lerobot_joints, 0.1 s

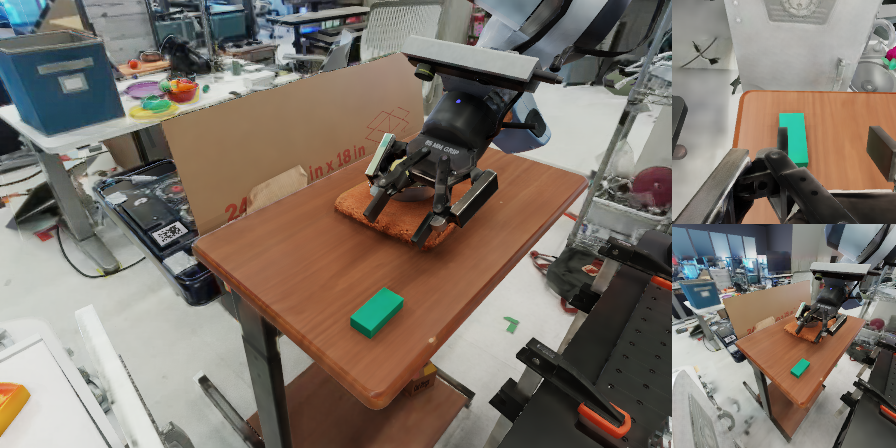R joints 1 26 1 -125 68 120 32, 510 195 91, -5 82 -57, 100 8 3, 60. Camera 287 476 343, 61 -54 -58, -66 -75 -1
{"j1.pos": 1.1, "j2.pos": 25.8, "j3.pos": 0.8, "j4.pos": -124.7, "j5.pos": 68.2, "j6.pos": 120.1, "j7.pos": 32.3, "grip.pos": 69}

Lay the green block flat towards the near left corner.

{"j1.pos": 0.8, "j2.pos": 22.0, "j3.pos": 0.1, "j4.pos": -127.4, "j5.pos": 65.5, "j6.pos": 118.2, "j7.pos": 34.8, "grip.pos": 69}
